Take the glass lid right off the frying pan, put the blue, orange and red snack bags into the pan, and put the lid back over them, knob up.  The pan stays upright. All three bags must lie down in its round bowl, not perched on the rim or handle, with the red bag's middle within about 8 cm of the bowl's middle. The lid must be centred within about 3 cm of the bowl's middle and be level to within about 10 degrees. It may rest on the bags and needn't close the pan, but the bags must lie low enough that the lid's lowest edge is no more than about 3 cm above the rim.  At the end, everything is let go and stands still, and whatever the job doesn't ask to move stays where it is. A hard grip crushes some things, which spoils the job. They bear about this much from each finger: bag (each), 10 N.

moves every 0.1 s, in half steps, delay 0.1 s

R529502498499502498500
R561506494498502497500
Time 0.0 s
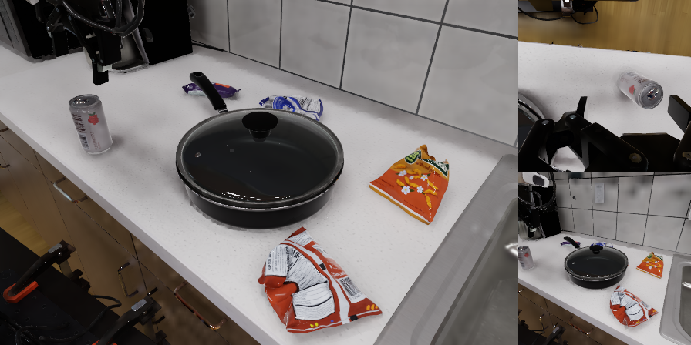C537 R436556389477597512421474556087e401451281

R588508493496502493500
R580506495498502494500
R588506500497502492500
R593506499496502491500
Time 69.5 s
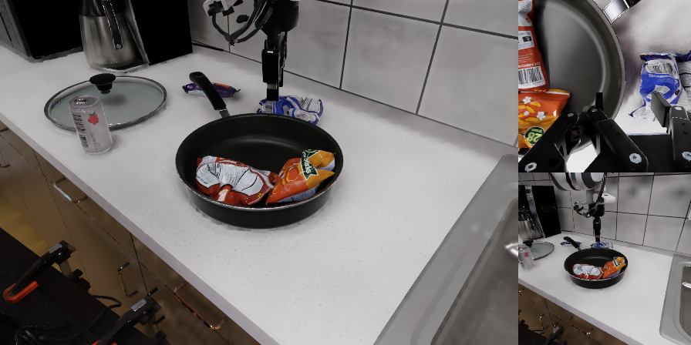C537 R512577418500600499517501598056e440462335

R535512575
R528512565
R523512557
R517512548
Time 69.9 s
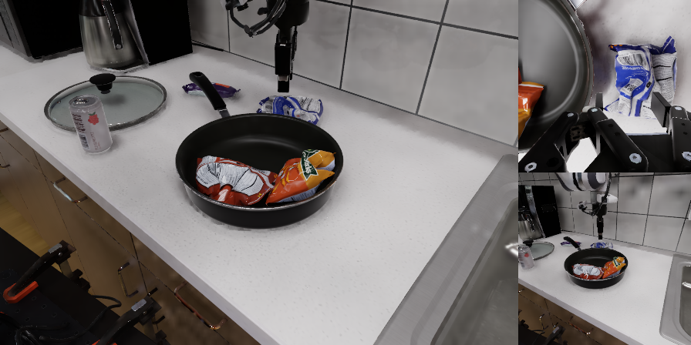C537 R517578427500600499516501599056e444468342

R516512542
R511510536
R509510532
R508508531
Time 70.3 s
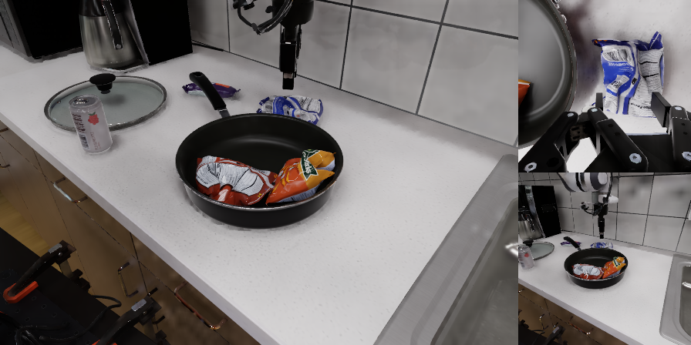C537 R519579432500600499516501599056e447472345

R508508531
R507508529
R504508524
R502508518
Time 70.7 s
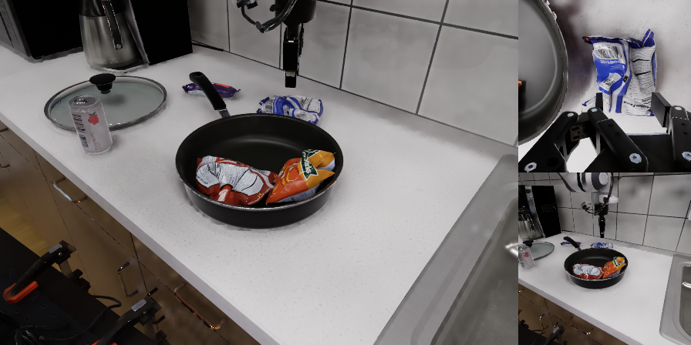C537 R520579435500600499516501599056e448474347

R499508513
R498506511
R498506508
R499504506
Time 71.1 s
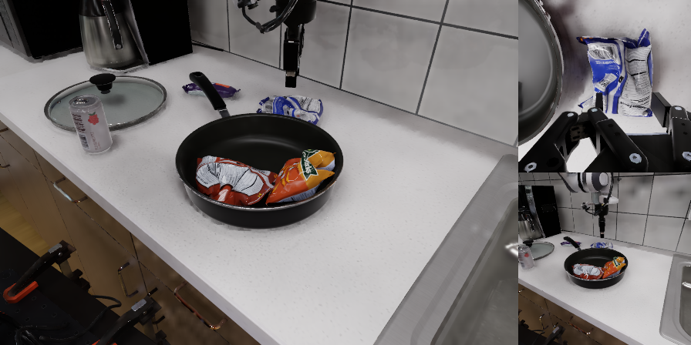C537 R521580436499600499517501598056e448475348

hold
hold
hold
hold
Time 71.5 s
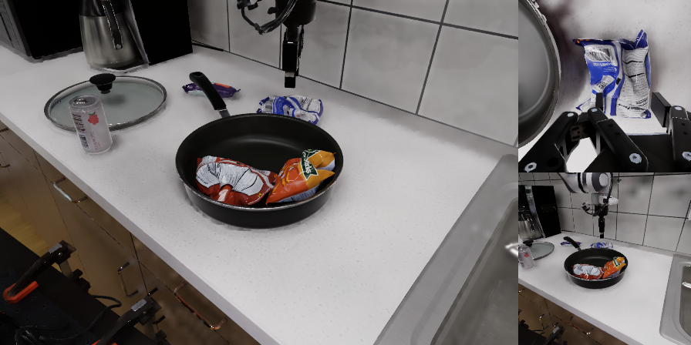C537 R520580437499600499518501598056e449476349

R501504497500498500528
R499510498500500500528
R499516498500500500526
R500520500502500499517
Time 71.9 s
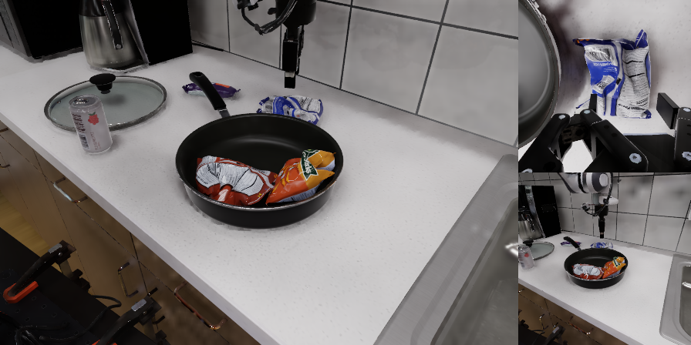C537 R520580437499600499518501598072e449476349

R501524502502500499508
R501524502
R502524503
R504524507502502496500
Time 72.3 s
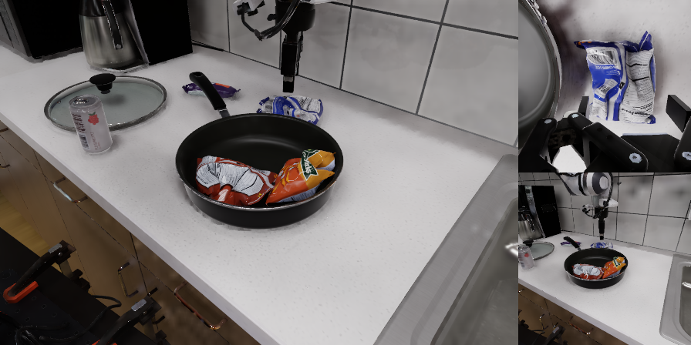C537 R520583436498600498519502598084e449477349

R504524507504502495500
R504524509504502495500
R505520508504502495500
R504520507504500495500
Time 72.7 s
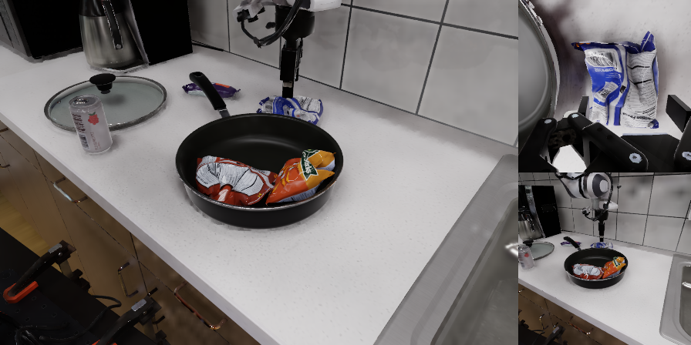C537 R520586436498600498520503598084e450478350

R504520507504500495500
R504520507504500495500
R503522505
R503524505
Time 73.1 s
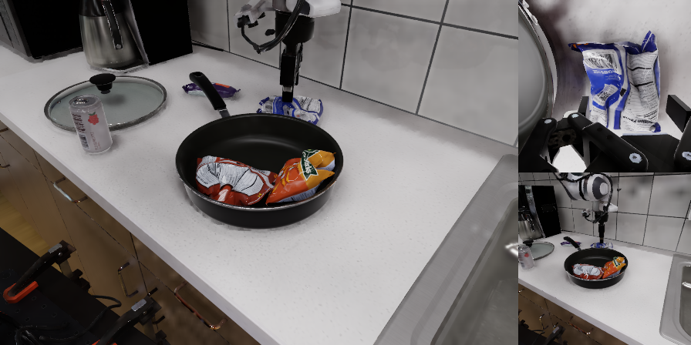C537 R520589437498600498520503598084e450479351

R503524505
R502526506
R501524504
R501524504
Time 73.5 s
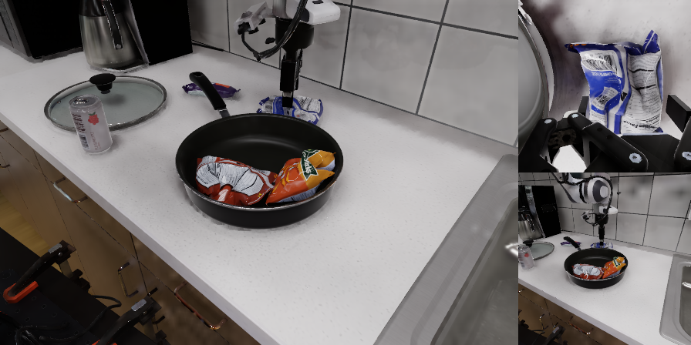C537 R520592437498600498520503598084e451481351

R501524504
R501520504
R501514504
R501508504
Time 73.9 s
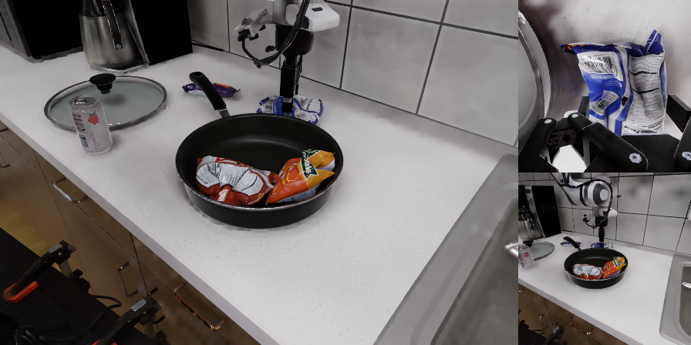C537 R520594437498600498520503598084e452482352

R501504504504500495500
R501504504504500495500
hold
R496502498
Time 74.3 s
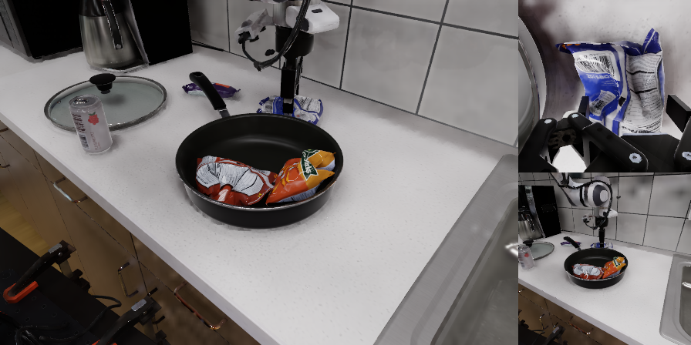C537 R521595438499600499520501598084e452482352

R497500495
R498496494
R500494493
R501492494
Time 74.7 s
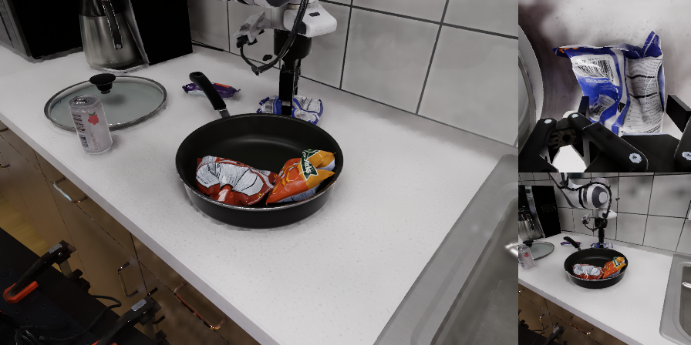C537 R520596438500600500520500598084e451482352

R501492494
R499494496
hold
hold
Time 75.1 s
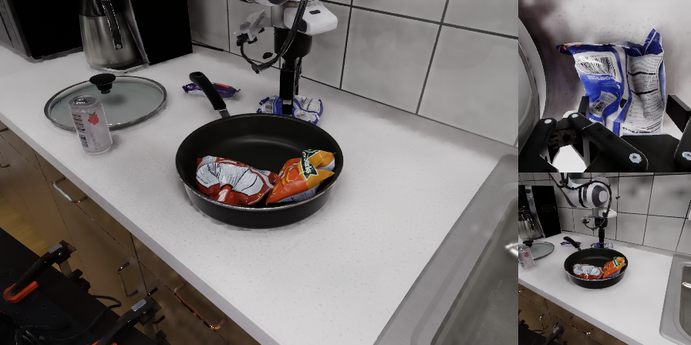C537 R520595437500600500520500598084e451481352

hold
hold
hold
hold
R501500502500500500460
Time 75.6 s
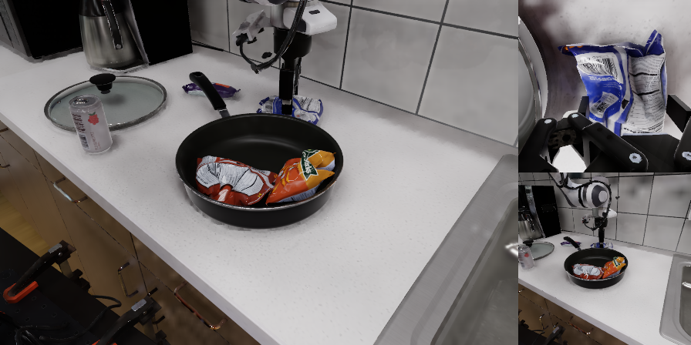C537 R520595437500600500520500598084e451481352

R501500502500500500460
R501500502500500500460
R501500502500500500466
R501500502500500500475
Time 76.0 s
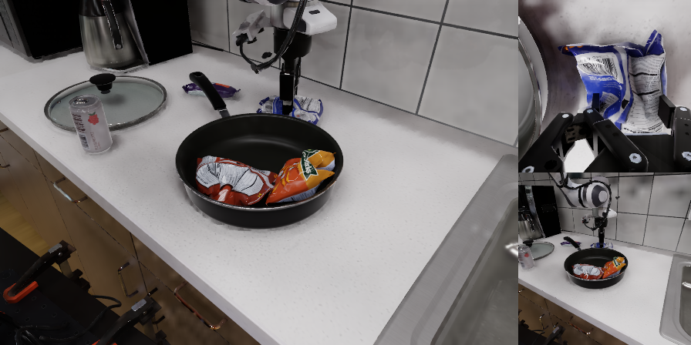C537 R520595437500600500520500598058e451481352

R501500502500500500485
R501500502500500500495
hold
hold
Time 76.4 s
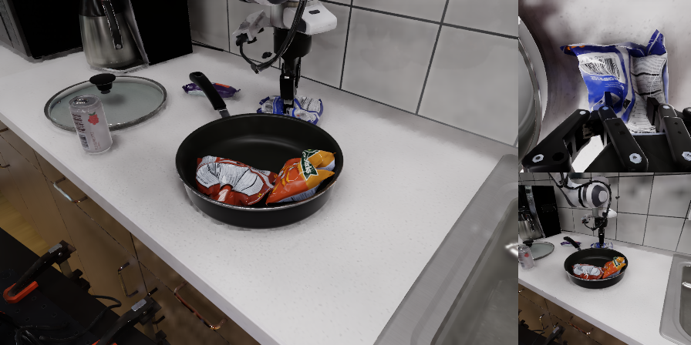C537 R520595437500600500520500598038e451481352

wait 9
R501486502
R501472502
R500438500
R498406497
R493386490
R490380485
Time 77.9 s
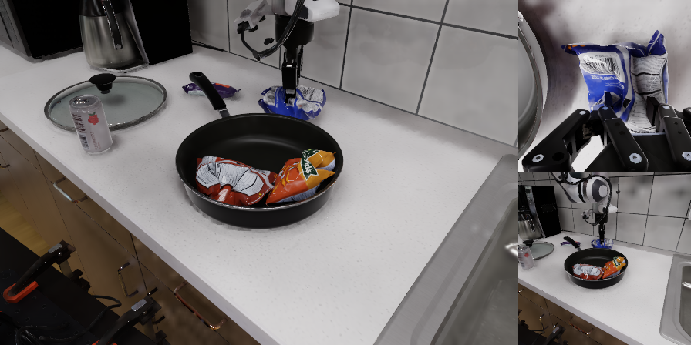C537 R521588439501600501521499598038e450479351

R482400469
R476422456
R467452431498498504500
R456474410498496504500
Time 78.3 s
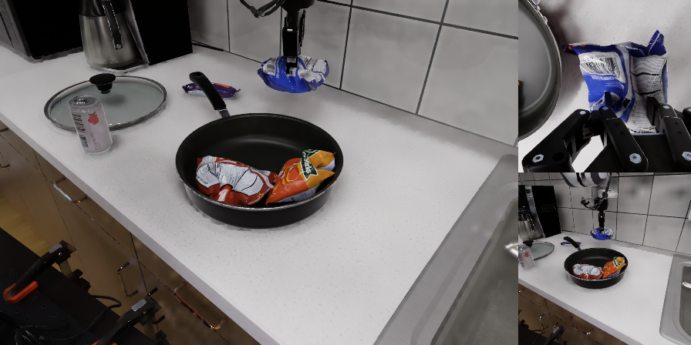C537 R521572437501600501521499598038e446473346

R459490419498496504500
R458496413499494503500
R456498410500494500500
R454500404502494499500
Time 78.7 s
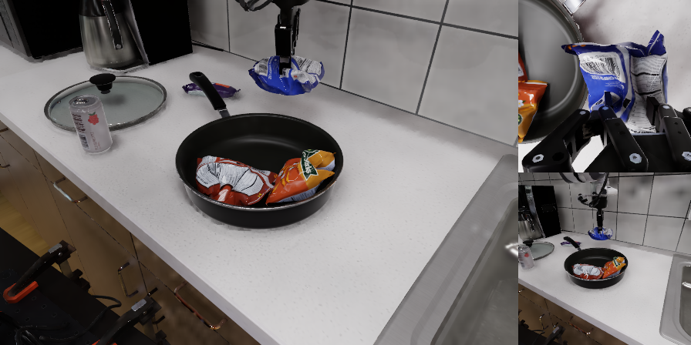C537 R516570427499600499521501598038e442466340

R451498396502492499500
R449496392503492498500
R451496396503492498500
R463496421503494498500
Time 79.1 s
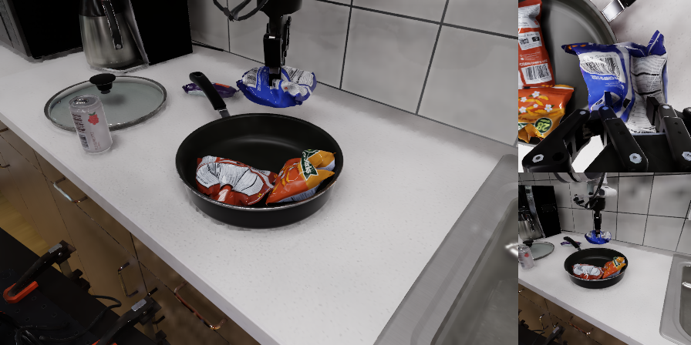C537 R511570415499600498520502598038e437460333

R467502431503494498500
R473508441503494498500
R476512444503494498500
R482510454503494498500
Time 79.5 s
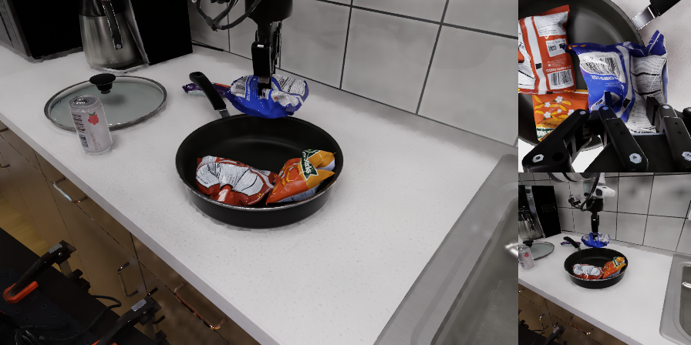C537 R507571406498600498519502598038e433456327

R487514465503494498500
R490516473503494498500
R491518479502494496500
R494518483502494496500
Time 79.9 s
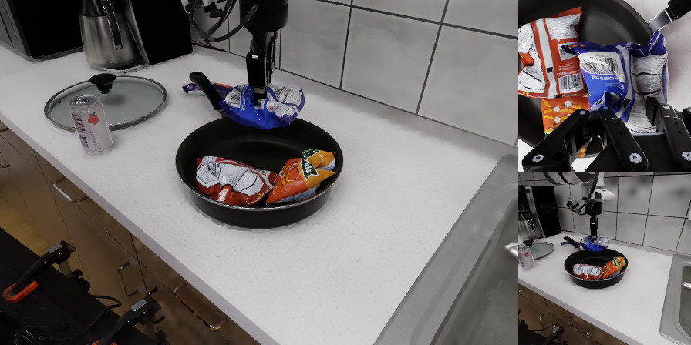C537 R505573402498600498519502598038e432455325

R496516483503494498500
R496516483503494498500
R498516482503494498500
R498512487503496498500
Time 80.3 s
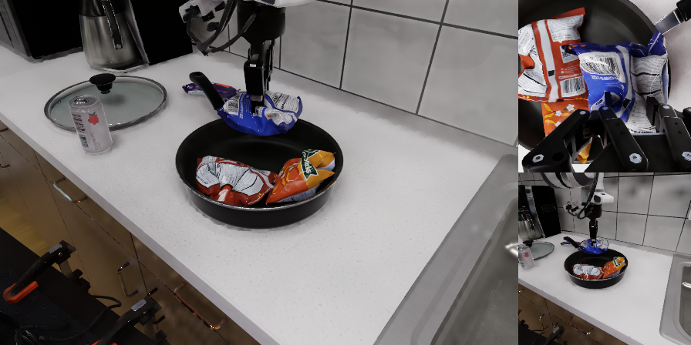C537 R504576401498600499519502598038e432455325

R500508488
R500502493503496498500
R500500493503496498500
R500500493503496498500
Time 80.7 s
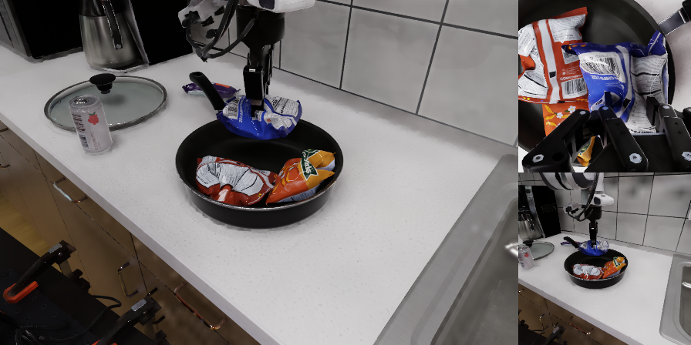C537 R504577400499600499519502598038e432455325

R500500493
R498500494
R497498495
R494496499
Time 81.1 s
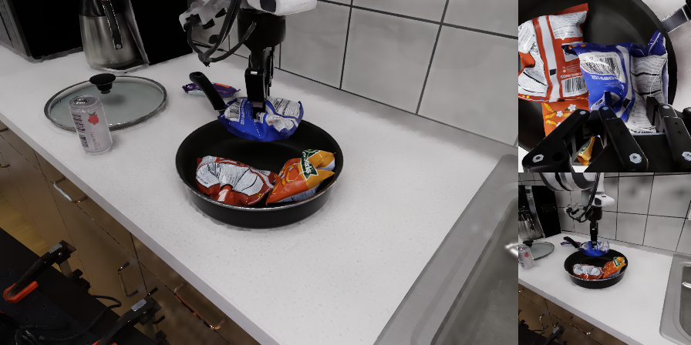C537 R505578399499600500518501598038e432454324

R496496501
hold
hold
hold
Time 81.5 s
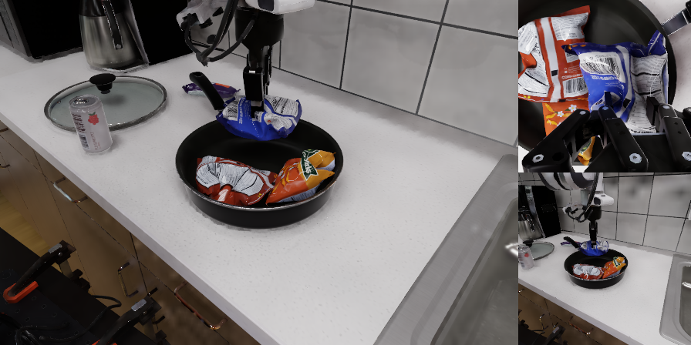C537 R504577399500600500517500599038e431454323

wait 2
R501508502
R501514502
R501520502
R501524502
R502528503
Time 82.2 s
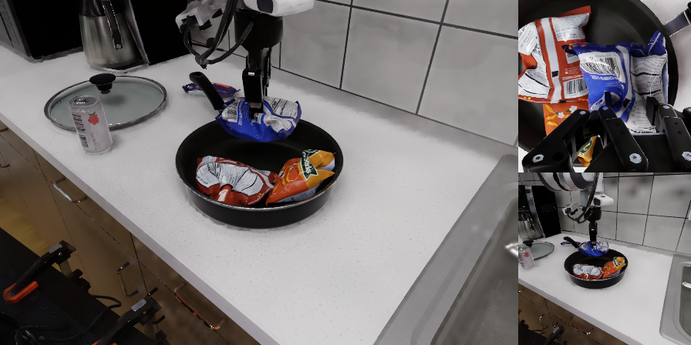C537 R504578399500600500517500599038e431454323

R505530504
R506530506
R506530506
R506528506
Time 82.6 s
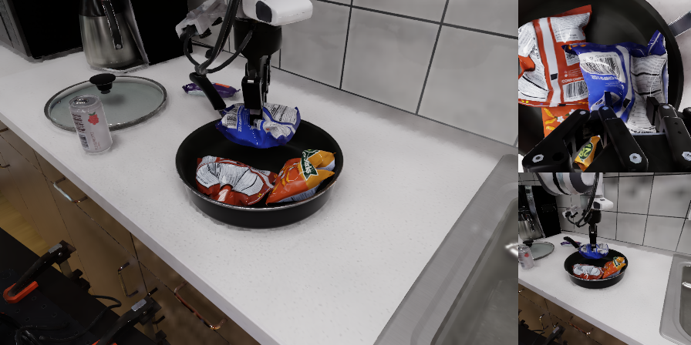C537 R503581398500600500517500599038e432454324

R504528507
R504528507
R504528507
R504528507
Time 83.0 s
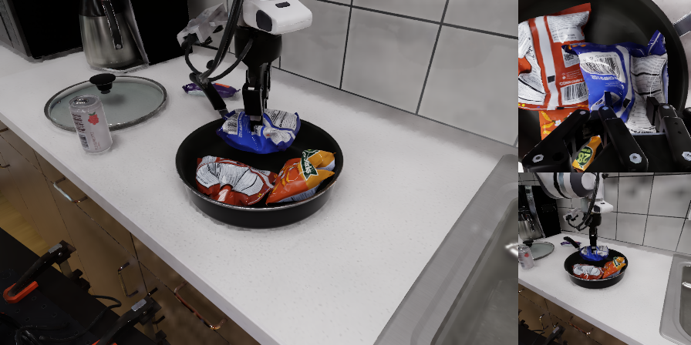C537 R503583398500600500517500599038e433455326

R504528507
R504530507
R503530505
R503530505
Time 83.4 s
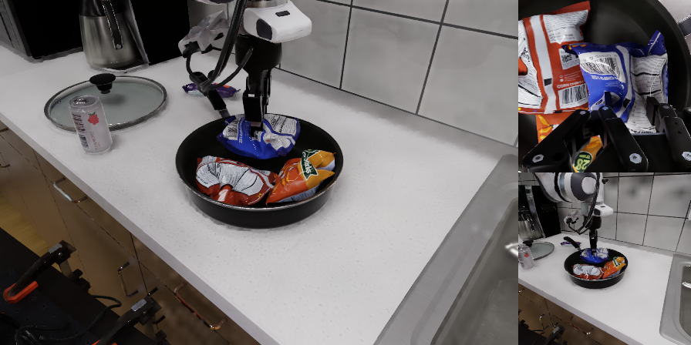C537 R504586398500600500517500599038e434456327

R503530505
R504530507
R504530507
R504530507
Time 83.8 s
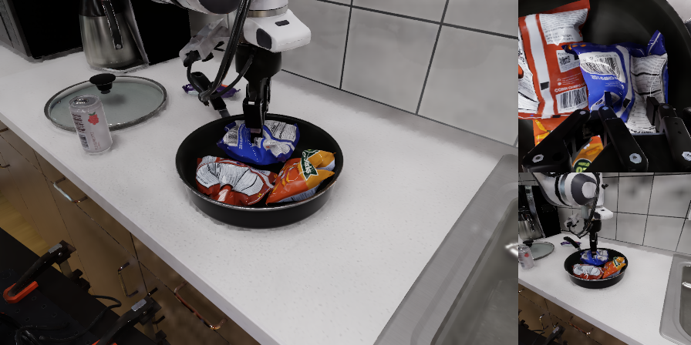C537 R504589398500600500517500599038e435457328

R503528505
R503522505
R503516505
R504512507
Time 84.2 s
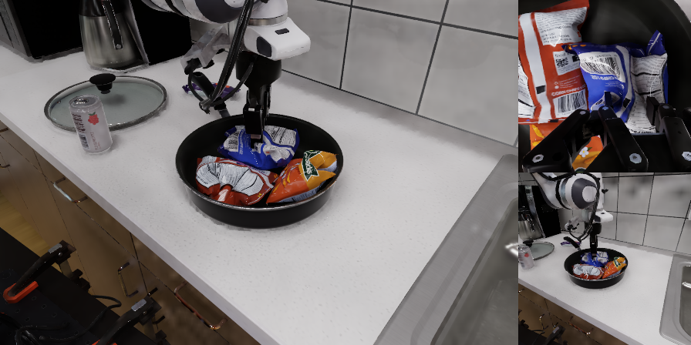C537 R504592398500600500517500599038e436458329

R504510507
R503508505
R503506505
R504502507
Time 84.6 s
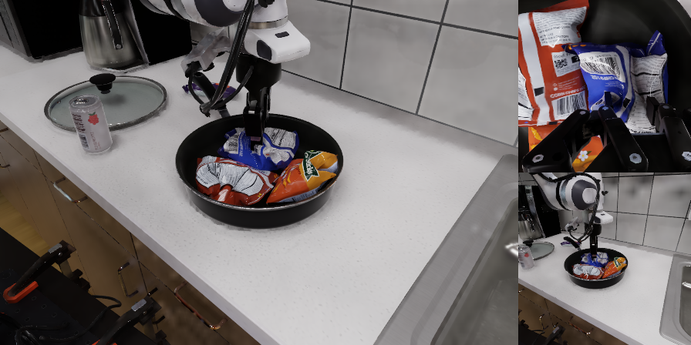C537 R503593398500600500517500599038e437458330

R504500507
R503498505
hold
hold
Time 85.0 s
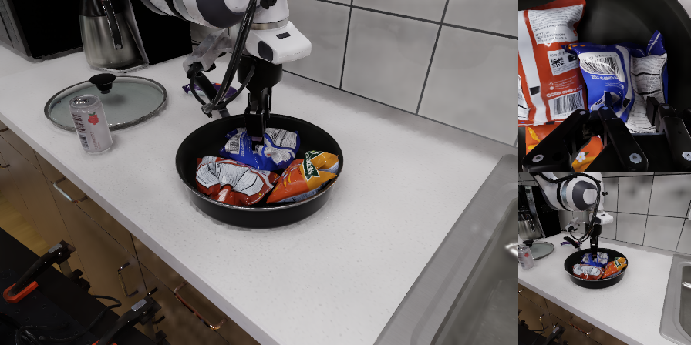C537 R504593399500600500517500599038e437458330

hold
hold
hold
R499500498498500501518
R499500498498500501518
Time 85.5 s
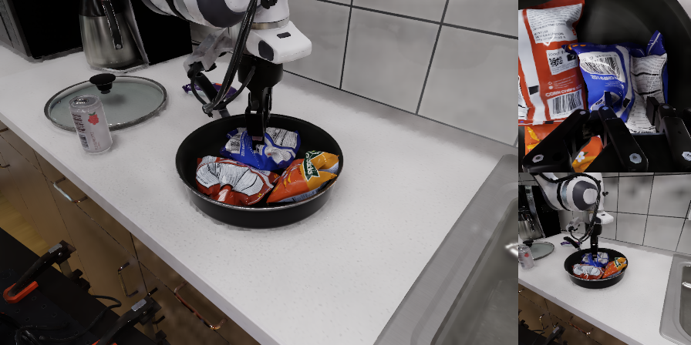C537 R504593399500600500517500599039e437458330

R499500498498500501516
R496500498498500501506
R496500498
hold
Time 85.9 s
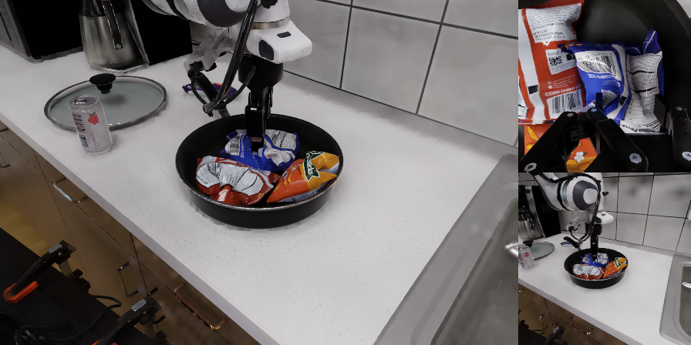C537 R504593399500600500517500599057e437459331

hold
hold
hold
hold
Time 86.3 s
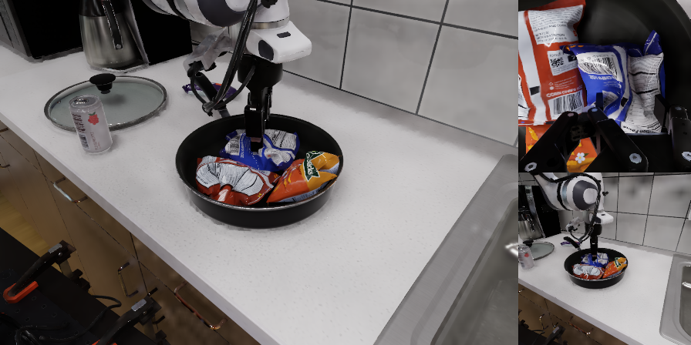C537 R504593399499600500517500599056e437458330

hold
R502484499
R502468499
R500436500
R499410498
R478408507
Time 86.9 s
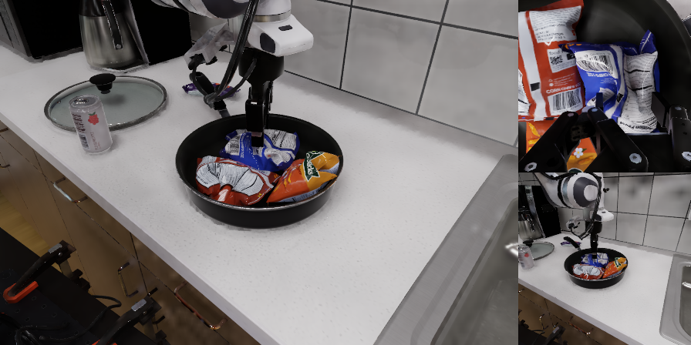C537 R504590400499600499517501599056e436458330

R458418516
R435444525
R420464535
R414478537
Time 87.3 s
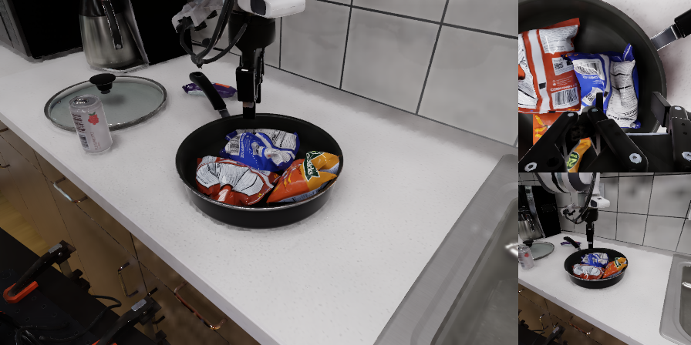C537 R499579405498600500516500599056e431455326

R413488535
R414490532
R415490531
R442490514498504494500
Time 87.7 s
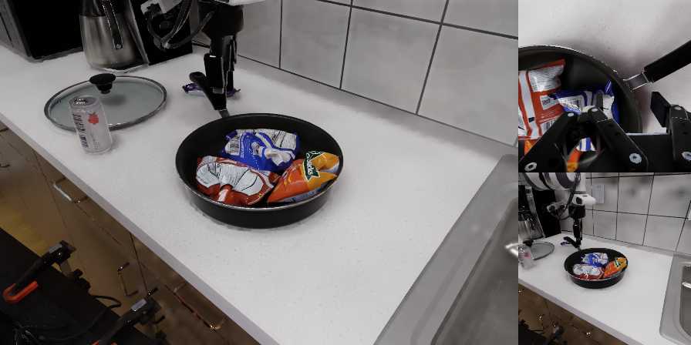C537 R486577414497600500515500599056e428454327

R443492515498502494500
R442492517498502494500
R430494524498502494500
R448494515498504494500
